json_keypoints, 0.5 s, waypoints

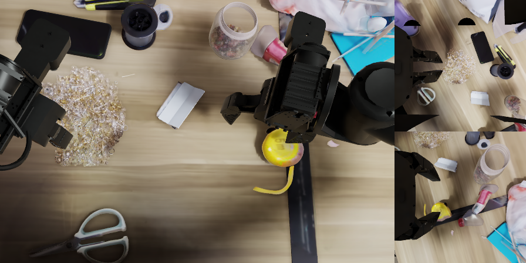R 348 -238 65, 0 1 -100, -32 -95 -1, 101. L 332 119 103, 5 -3 -100, -49 -87 0, 25. Camera 155 -5 861, 23 -15 -96, -3 -99 14
{"right": {"points": [348.2, -239.2, 185.1, 367.5, -181.1, 65.6, 329.2, -295.5, 64.7]}, "left": {"points": [325.4, 122.7, 222.9, 320.6, 99.7, 103.1, 342.5, 138.8, 103.1]}}

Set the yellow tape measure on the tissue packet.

{"right": {"points": [320.8, -294.6, 178.3, 333.2, -236.0, 58.2, 308.2, -353.5, 58.3]}, "left": {"points": [325.7, 122.7, 223.0, 320.4, 99.3, 103.2, 342.8, 139.2, 103.2]}}
